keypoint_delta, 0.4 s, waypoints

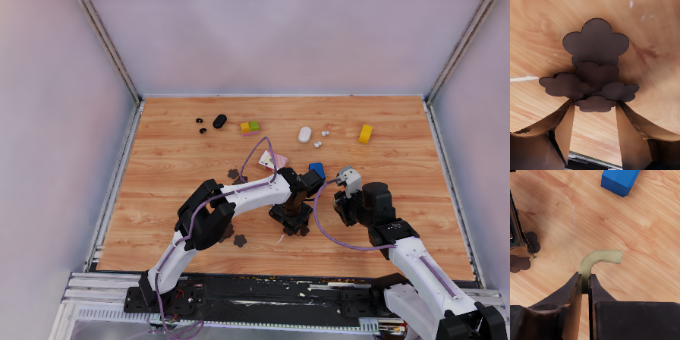R 195 878 393, -42 60 68, 85 -1 53, 9. L 87 959 363, 4 100 1, 63 -3 77, 40. Camera 973, -5 86 51, 100 5 0

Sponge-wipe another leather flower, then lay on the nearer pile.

R493502499506499503491499495 L487451511489501486504498507
